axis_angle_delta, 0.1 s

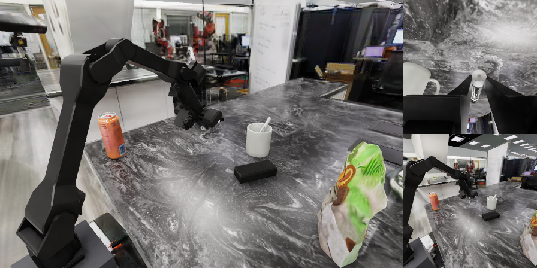R 517 67 85, 50 -4 -87, 6 100 -1, 14. Camera 10 -374 388, 66 60 -45, 66 -75 -4

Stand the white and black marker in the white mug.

position: 0.1 -0.1 0.1; rotation: 0.62 -0.31 -0.72 1.4; gripper: 0.0
